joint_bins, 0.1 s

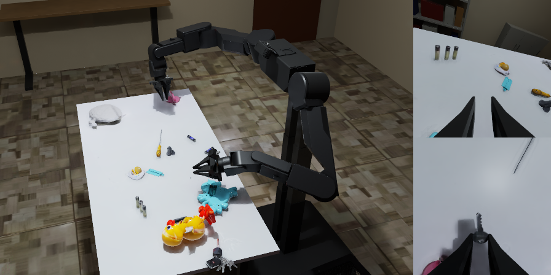R joints -71 63 75 -73 -1 86 -13, 401 -412 101, -6 36 -93, 99 14 -1, 18. L joints 9 -40 -32 118 58 27 -17, 440 189 119, 90 -36 -26, -26 -90 36, 19. Camera 857 1492 1202, -27 -78 -56, -94 33 0

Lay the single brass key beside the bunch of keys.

121 127 142 128 120 124 131 36 129 127 128 127 130 124 129 51
